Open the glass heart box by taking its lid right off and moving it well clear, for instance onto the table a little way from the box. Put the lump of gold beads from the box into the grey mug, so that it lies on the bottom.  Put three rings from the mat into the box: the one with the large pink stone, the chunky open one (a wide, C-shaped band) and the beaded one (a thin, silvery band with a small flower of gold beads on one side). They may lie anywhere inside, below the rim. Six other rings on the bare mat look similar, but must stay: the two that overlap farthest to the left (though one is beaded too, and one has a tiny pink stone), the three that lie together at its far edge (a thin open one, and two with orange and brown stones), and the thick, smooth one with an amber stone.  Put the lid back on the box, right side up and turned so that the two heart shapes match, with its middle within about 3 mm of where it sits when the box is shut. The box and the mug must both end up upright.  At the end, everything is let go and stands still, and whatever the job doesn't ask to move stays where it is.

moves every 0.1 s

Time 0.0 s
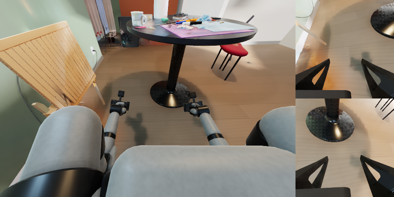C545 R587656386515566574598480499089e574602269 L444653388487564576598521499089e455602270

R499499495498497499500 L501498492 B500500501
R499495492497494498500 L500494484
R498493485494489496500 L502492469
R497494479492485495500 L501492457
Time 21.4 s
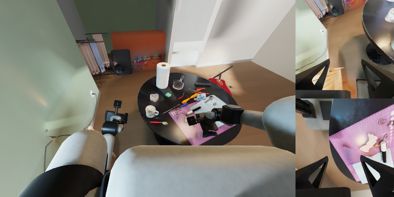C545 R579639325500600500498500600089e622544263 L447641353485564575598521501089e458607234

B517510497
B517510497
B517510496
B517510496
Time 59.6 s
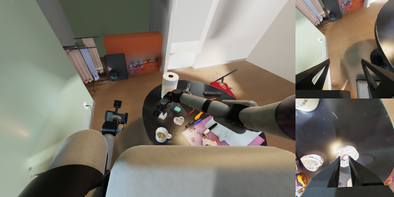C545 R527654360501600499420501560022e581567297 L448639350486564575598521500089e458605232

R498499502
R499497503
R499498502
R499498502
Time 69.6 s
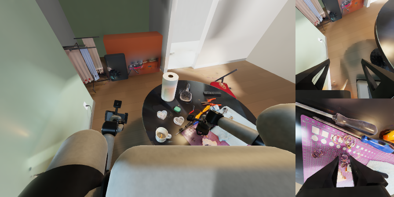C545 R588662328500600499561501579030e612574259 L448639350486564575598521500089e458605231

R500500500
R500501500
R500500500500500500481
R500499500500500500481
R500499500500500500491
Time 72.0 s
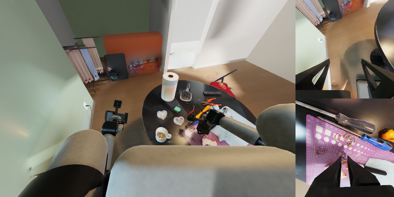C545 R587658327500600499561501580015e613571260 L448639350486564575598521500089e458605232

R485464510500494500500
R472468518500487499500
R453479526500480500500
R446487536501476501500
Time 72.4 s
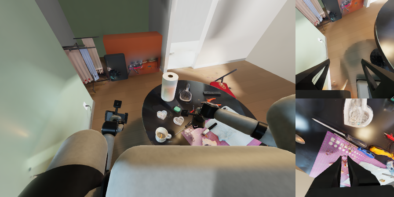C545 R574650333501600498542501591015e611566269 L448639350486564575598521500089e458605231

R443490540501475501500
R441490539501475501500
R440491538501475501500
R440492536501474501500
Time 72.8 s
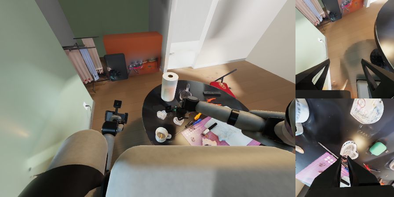C545 R552649348500600499507501600015e599566284 L448639350486564575598521500089e458605231

R440492534500474501500
R440493533500475500500
R444494530500477500500
R448495526500478501500
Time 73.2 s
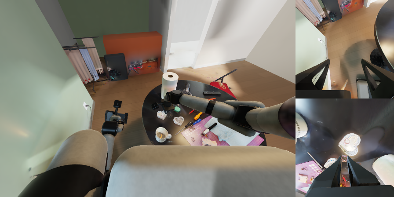C545 R532648360500600500476500597015e585566295 L448639350486564575598521500089e458605232

R468504516500487500500
R484513508499495500500
R496512504
R499509501
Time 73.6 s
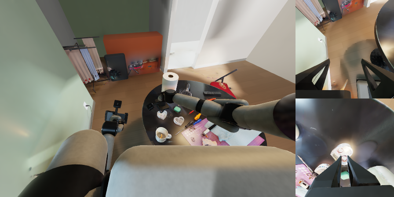C545 R524652364501600499464501593015e576568298 L448639350486564575598521500089e458605232

R498506501
R499505502
R500502502
hold
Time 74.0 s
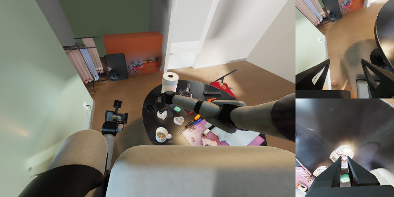C545 R524655364501600499464501593015e574569298 L448639350486564575598521500089e458605232

R500497502
R500497502
R500498501
R501498501
R501498501
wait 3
R500502500
R500506500
R500508499
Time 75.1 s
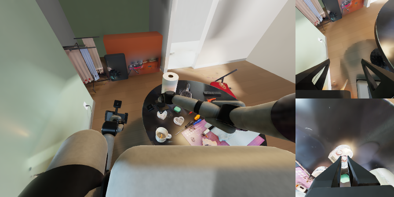C545 R524656365501600499464501593015e574569298 L448639350486564575598521500089e458605232

R498508498
R498504499
hold
R499499500501500500514
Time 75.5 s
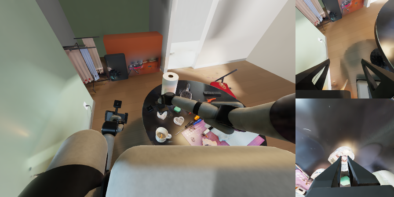C545 R524658364501600499464501593017e573570298 L448639350486564575598521500089e458605232

R499499500501500500506
hold
hold
hold
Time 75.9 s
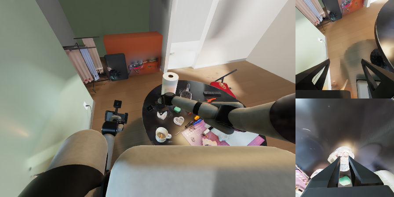C545 R524658364500600500464501593022e573570298 L448639350486564575598521500089e458605232

hold
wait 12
R501495501
R503492502
R502482500
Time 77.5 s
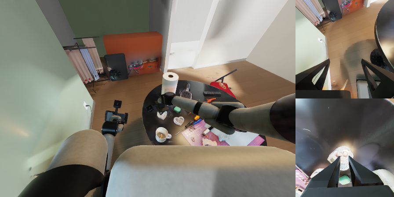C545 R524656364500600500464500593022e575570298 L448639350486564575598521500089e458605231

R501475499
R517473489499499500500
R536476478499498500500
R560490467498499498513
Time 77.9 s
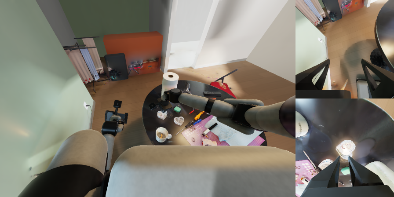C545 R530645360499600502461498592024e587564294 L448639350486564575598521500089e458605232

R570499464498499498513
R570503461498498499508
R567503460498498499500
R566502461498498499500
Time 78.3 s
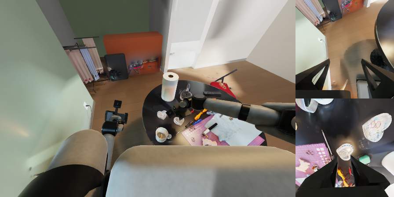C545 R557646345500600501459499591033e607554281 L448639350486564575598521500089e458605232

R565501461498497499500
R566500460499497499500
R565500460
R558502464498499500500
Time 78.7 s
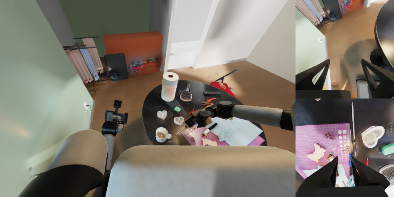C545 R582646331501600501455499589033e617542269 L448639350486564575598521500089e458605232

R551504468498498500500
R530515479
R517527488
R502524495
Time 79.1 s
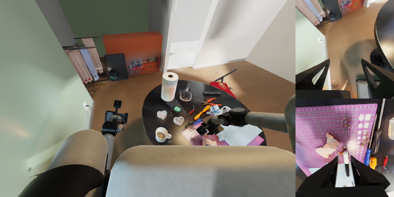C545 R594653323501600499454501589033e619539265 L448639350486564575598521500089e458605232

R495515499
R496508502
R499506504
R500503504
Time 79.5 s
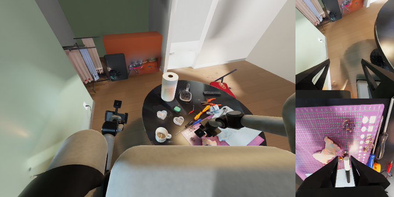C545 R592657322500600499454501589033e619543266 L448639350486564575598521500089e458605231

R500501502
R500498504
R500498504
R500498504
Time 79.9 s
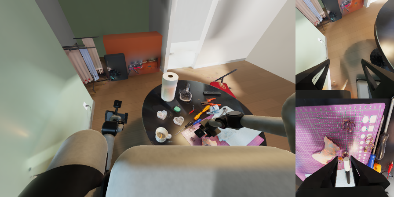C545 R593657323500600499454501589033e619543266 L448639350486564575598521500089e458605232

R499498502
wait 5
R500502501
R499505502
R499505501
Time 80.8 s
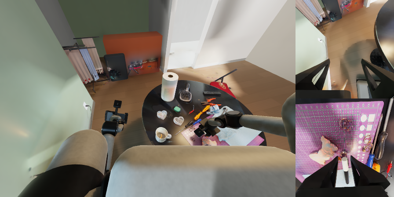C545 R592658324500600499454501589033e618544266 L448639350486564575598521500089e458605231

R499506498
R501507499
R501505499
R499503500
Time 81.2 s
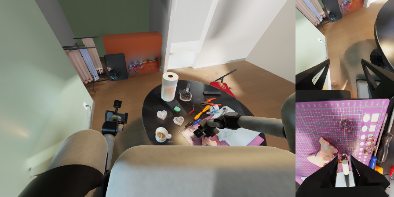C545 R592661324500600499454501589033e618546267 L448639350486564575598521500089e458605231

R499502500
R500502500
R501502499
hold
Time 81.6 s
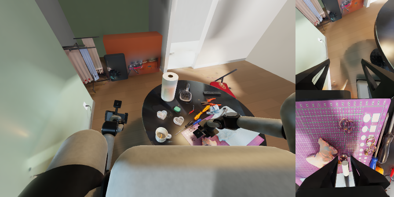C545 R592661324500600499453501589033e618547267 L448639350486564575598521500089e458605231

hold
hold
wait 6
R500499500500500500482
R499499500500500500482
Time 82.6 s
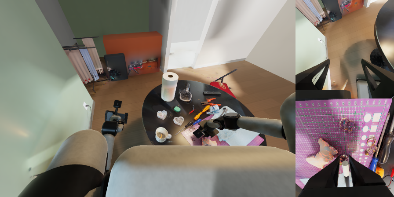C545 R592662324500600499453501589023e618547267 L448639350486564575598521500089e458605231

R500498500500500500491
hold
hold
hold
R500499500500500500506
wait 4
R501493501
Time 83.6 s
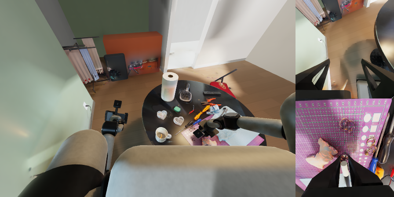C545 R592662324500600499453501589020e618547267 L448639350486564575598521500089e458605231

R503486501
R500472500
R498461501
R478466513500509499500
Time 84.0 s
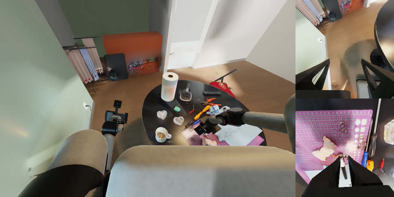C545 R591651326500600500455500589020e618541266 L448639350486564575598521500089e458605232

R462476525499518499500
R439488533499520502500
R432495537500520502500
R433497539500521502500
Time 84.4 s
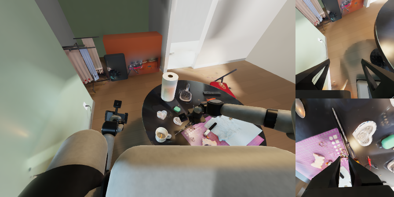C545 R570647339501600500483501599020e612550276 L448639350486564575598521500089e458605231

R434497539500521502500
R435496540500521501500
R433496541500521501500
R434495539500520502500
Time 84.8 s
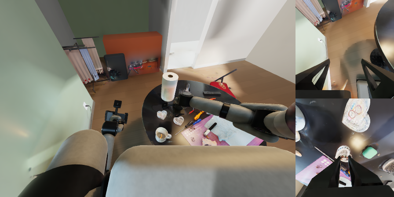C545 R547648355502600499515501599020e593564290 L448639350486564575598521500089e458605231

R436494537500519502500
R453503525500513502500
R467511515500508502500
R486513506500504500500
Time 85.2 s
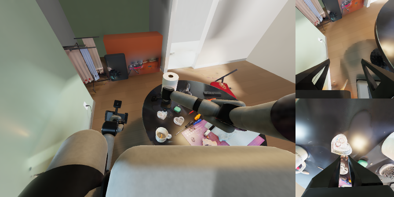C545 R531649365500600500532500595020e574569299 L448639350486564575598521500089e458605231

R496514498
R499510499
R499508501
R498504500
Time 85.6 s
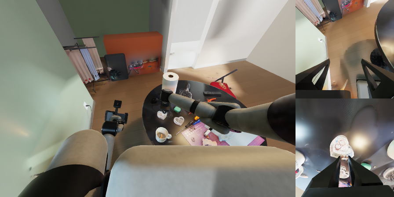C545 R531653364501600499532500595020e571571298 L448639350486564575598521500089e458605232

R499501500
hold
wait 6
R500503500
R500507500
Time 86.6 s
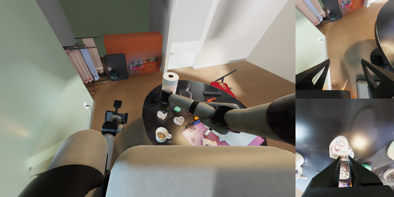C545 R531655365501600500532500595020e570572298 L448639350486564575598521500089e458605232

R500509499
R499509499
R499504500
hold
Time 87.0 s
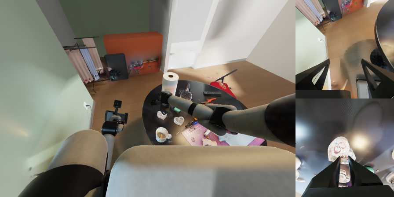C545 R531658365501600499533500595020e569573298 L448639350486564575598521500089e458605232

R499498500500500500514
R499498500500500500505
hold
hold
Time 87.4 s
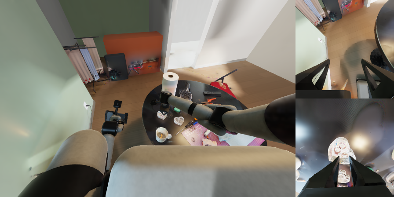C545 R531658365500600499532500595026e569573298 L448639350486564575598521500089e458605232

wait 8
R502496501
R503492502
R502484500
R502476499
